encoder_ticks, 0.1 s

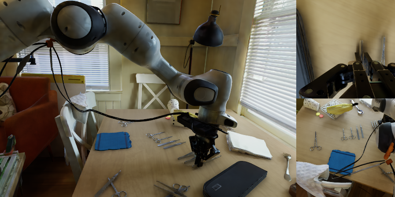R joints -3 59 -10 -70 8 119 -16, 703 -128 17, -14 0 -99, -7 100 1, 7. Camera 252 -579 432, 43 86 -27, 90 -44 3
2012,2716,1933,1257,2134,3407,1862,7

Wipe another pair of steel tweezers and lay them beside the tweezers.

2011,2721,1934,1264,2129,3404,1860,0
